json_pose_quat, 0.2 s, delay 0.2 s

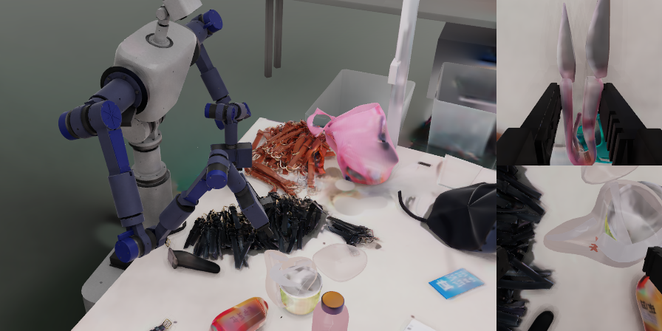R 514 -337 236, 38 27 -89, 58 -81 0, 82. L 254 53 64, 0 -1 -100, -89 -45 1, 21. Camera 903 -1535 1301, -28 77 -56, 94 34 0
{"right": {"position": [0.514, -0.337, 0.236], "rotation": [0.074, -0.924, -0.297, -0.228], "gripper": 0.082}, "left": {"position": [0.254, 0.053, 0.064], "rotation": [0.005, 0.853, -0.522, 0.002], "gripper": 0.021}}

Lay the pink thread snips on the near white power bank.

{"left": {"position": [0.226, 0.146, 0.077], "rotation": [0.003, 0.840, -0.542, 0.001], "gripper": 0.008}}
